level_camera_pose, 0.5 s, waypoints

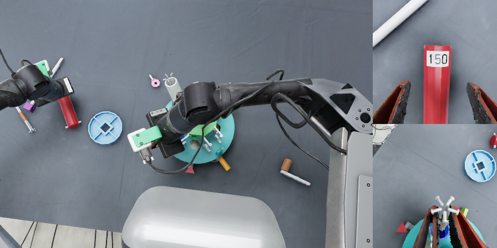R -78 793 171, -48 86 -14, -41 -8 91, 9. L -381 963 351, -10 97 23, 92 0 40, 53. Camera 1027, 0 96 26, 100 0 0
R480698293452586486459492591009 L405741338490597523592500540053

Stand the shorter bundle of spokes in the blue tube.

R481700293452586486459493591000 L405741338490597523592500540054
